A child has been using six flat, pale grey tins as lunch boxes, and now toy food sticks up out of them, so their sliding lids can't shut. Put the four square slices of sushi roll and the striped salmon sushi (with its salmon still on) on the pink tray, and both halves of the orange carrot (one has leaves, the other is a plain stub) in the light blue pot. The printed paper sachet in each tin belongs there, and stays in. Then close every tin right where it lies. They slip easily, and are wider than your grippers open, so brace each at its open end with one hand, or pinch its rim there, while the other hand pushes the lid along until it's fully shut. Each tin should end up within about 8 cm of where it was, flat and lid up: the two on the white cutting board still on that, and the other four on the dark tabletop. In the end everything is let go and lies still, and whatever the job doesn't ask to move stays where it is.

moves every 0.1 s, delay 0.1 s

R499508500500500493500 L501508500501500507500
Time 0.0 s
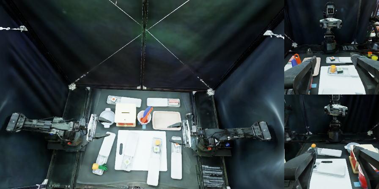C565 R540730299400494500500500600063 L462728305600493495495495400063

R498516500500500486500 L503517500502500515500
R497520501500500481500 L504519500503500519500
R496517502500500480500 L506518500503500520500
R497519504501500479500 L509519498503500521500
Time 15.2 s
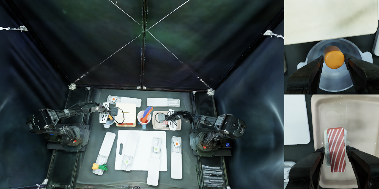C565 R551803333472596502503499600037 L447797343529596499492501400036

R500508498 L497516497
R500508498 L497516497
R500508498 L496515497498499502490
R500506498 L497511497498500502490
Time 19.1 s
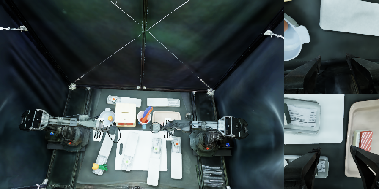C565 R546794314483599500501500600052 L432789311492600500494499400045

R486494480500499497500 L495498461501501512500
R489494486 L498498472500502508500
R488494487501499499500 L499499473500502508500
R487494485501500499500 L499499468500500510500
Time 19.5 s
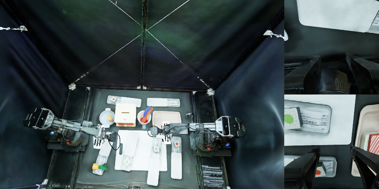C565 R543793308487599500501500600052 L430788301480598501494500400045

R486494481501499498500 L498498460501501513500
R488494486 L499498472500501509500
R489495486500499499500 L500498472500500508500
R487494484500500498500 L501498467500499510500
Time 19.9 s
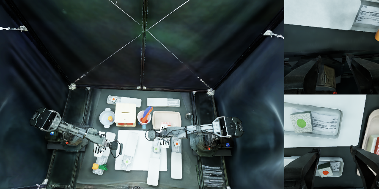C565 R541792303491600500500500600052 L429788289468595502494500400045

R486493480501500498500 L499498459500500512500
R488494486 L499498471500501508500
R488494486500499499500 L499498472500501508500
R487494485500500498500 L500497468500500510500
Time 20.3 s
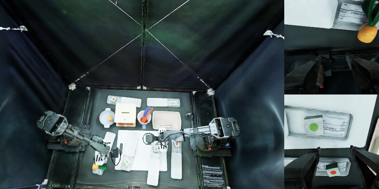C565 R538792297494600500500500600052 L429788278457590502495500400045

R487494482 L498497464500500511500
R489494485500500499500 L498498471500501509500
R490497488 L499501476500500507500
R491499490500500500500 L500503480500500505500
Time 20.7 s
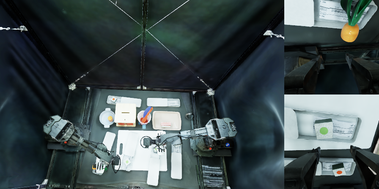C565 R535791292498600500500500600052 L428788267447585503495500400045

R491500491 L500503483500500505500
R492500492500500500500 L499502486500500504500
R492499494 L500502488500500503500
R492498495 L500501489499500503500
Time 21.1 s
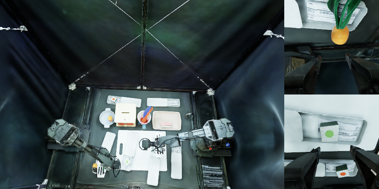C565 R534793289500600500500500600052 L427790262442581503495501400045

R493498495500500501500 L500501491
R492498495 L500500491500500502500
R493498495 L500500491500500502500
R493497496 L500499493
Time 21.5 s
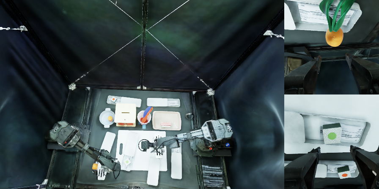C565 R533794288501600500500500600052 L427791259439579503495501400045

R494496497 L500499496
R494495498 L500498498
R494495499 L501497499
R496496499 L500497499
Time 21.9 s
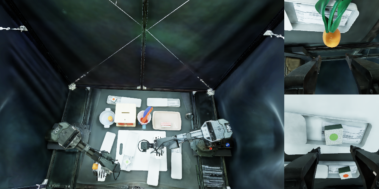C565 R532794287500600500500500600052 L427791258439579503495500400045

R498497500 L500498499
R498498500 L500498499
hold
hold
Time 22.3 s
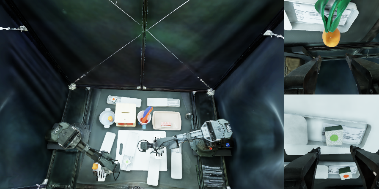C565 R532793287500600500500500600052 L427791258438579503495501400045

hold
hold
R499507500500499499508 L500510500500500500515
R498514500500499499508 L500519501500500500515
R499515500 L499520501500500500509
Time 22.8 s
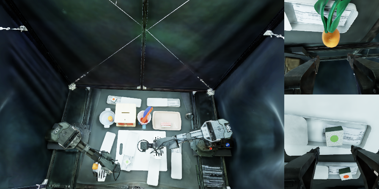C565 R531794287499600500500500600057 L428792257439579503496500400055

R501515500 L496520503
R503515501 L496519503
R505516501 L495518503
R506515501 L495517503
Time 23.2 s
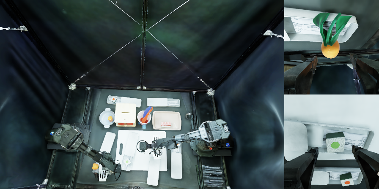C565 R529798286498600500500500600060 L428798257440580502496500400060

R507512501 L495512503
R506511501 L495510503
R506511502 L495511503
R507512501 L495512503
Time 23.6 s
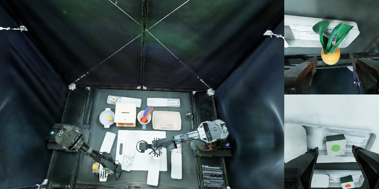C565 R529799286498600500500500600060 L428801257440580502496500400060

R507513501 L495513504
R507512502 L495510504
R507509502 L495507503
R507507501 L495505504
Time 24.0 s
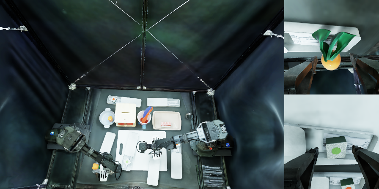C565 R529801286498600500500500600060 L428803257440580502496500400060

R507506501 L495504504
R507506502 L495504503
R507506502 L495504503
R506505501 L497503503
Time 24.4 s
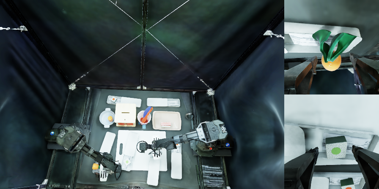C565 R530802286499600500500500600060 L428804257439579503496500400060

R503502501 L497502503
R502501501 L499501501
hold
hold
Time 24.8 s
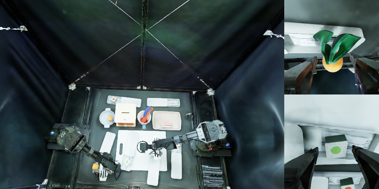C565 R531803287500600500499500600060 L427804258439579503495500400060

hold
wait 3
R499500500500501501467 L500500500500500500466
R499500500500501501467 L500500499500500500466
R499500500500500501479 L500500500500500500479
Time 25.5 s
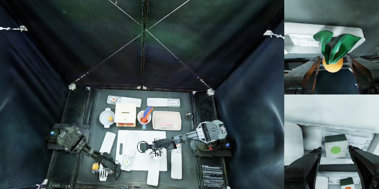C565 R531803287500600500499500600038 L427804258439579503495500400036

R499499500500500500490 L500500500500500500491
R499499500500500500490 L500500500500500500491
R500499500500501500490 L500500499500500500491
R499491500 L500492500
R499483500 L500485501
R500474502 L502476504499499499490
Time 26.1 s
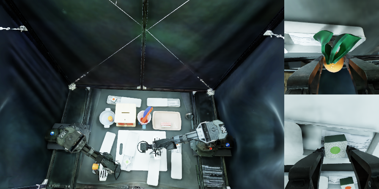C565 R532803287502600500500500600038 L426804258438578504495501400036

R501467504 L504470507499497496490
R508472512 L506473520499493493490
R516480519 L505479533500489491490
R518488520 L505486534501489491490
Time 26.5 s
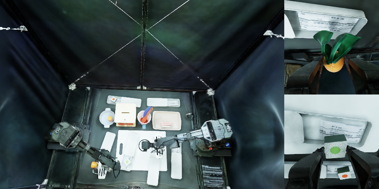C565 R535794290500600500500500600038 L427795264442581500500500400036

R522493521 L505491536501489490490
R525496522 L504494538502489489490
R525497522 L504495540502488489490
R525498523 L504496541502488488490
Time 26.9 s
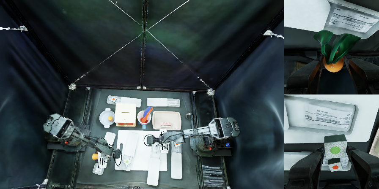C565 R544792297500600500500500600038 L429792276453588494512500401036

R527499523 L504496542503488488490
R524499521500501501490 L503497538503489489490
R524500522 L503497538503490488490
R525500522 L503498540504490488490
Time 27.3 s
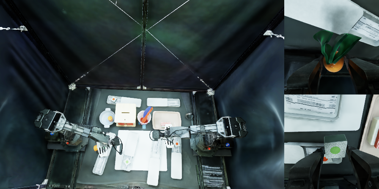C565 R552792304500600500500500600037 L430791288464593491524500403036

R523500520 L504498537504490489490
R521501520 L503498537504490489490
R521502521 L503498540505489488490
R519501520500501499490 L503498537505490489490
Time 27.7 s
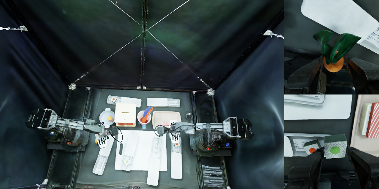C565 R561792312499600501500499600037 L432790303481598492537500407036

R517502520 L504498538506490490490
R517504521 L504498540506490490490
R515504519 L504497538506490490490
R512505520 L504498540506489491490
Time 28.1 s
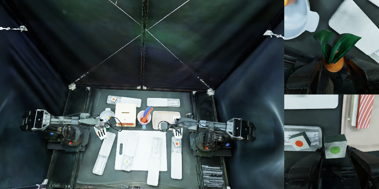C565 R566792318500600501501499600037 L433788314493600496547500412036

R509507520 L504499541506489491490
R508508521 L504499542506489491490
R506512521 L504502542507489492490
R505516520500501499490 L504506543507489492490
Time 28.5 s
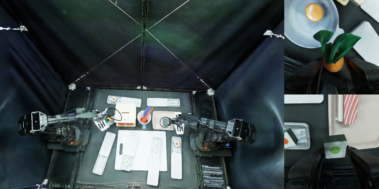C565 R568793326499600501501499600037 L435788327504600502558500418036

R504517519 L504509540507490493490
R503512512 L502507527505493496490
R502513506 L501513516503496498490
R502516503 L500519510
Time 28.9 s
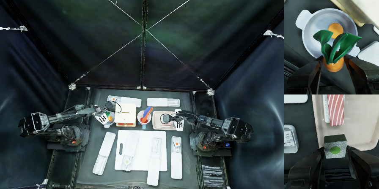C565 R569797332499600502502498600037 L436790338511599510566500424036

R502517502 L500521509501498499490
R502515502 L500518508
R503512501 L500513506
R503510500 L500511504
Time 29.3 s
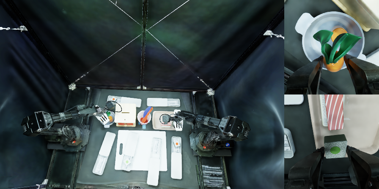C565 R569801332499600502502498600037 L437795341512599511567500426036

R503509500 L500510504501499500490
R502509500 L499511503
R503510499 L499511502
R503509499 L500511502
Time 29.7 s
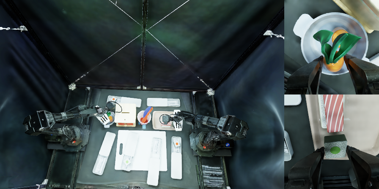C565 R569804333499600502502498600037 L437798341512599511566500425036

R503508499 L500510502
R503506499 L499507502
R502505499 L499504501
R503504499 L499503501
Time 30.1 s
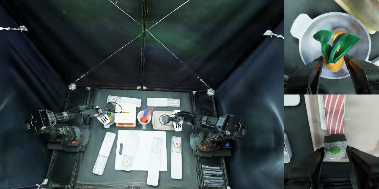C565 R569805333499600502502498600037 L437801341512599512566500425036

R503504499 L499502502
R502503499 L499502502
R503503499 L499502501
R502503499 L499503501
hold
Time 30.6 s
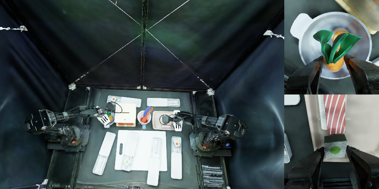C565 R569806333499600502502498600037 L437801341512599512567501426036

hold
hold
hold
hold
R501500500499500500516 L500500500500500500514
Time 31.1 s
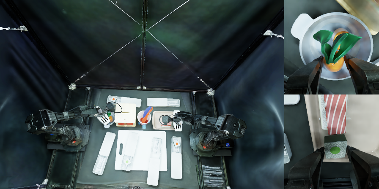C565 R570806332500600501502499600037 L437801341512599512567501426036

R500500500499500500516 L500499500500500500512
R500500500500500500511 L500499500500500500508
hold
hold
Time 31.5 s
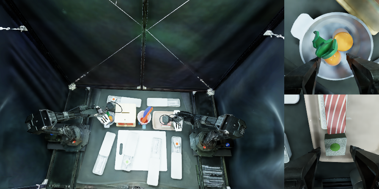C565 R570806333500600501502499600051 L437801341512599512567501426047

hold
hold
R500492500 L501492500
R500484500 L501484500
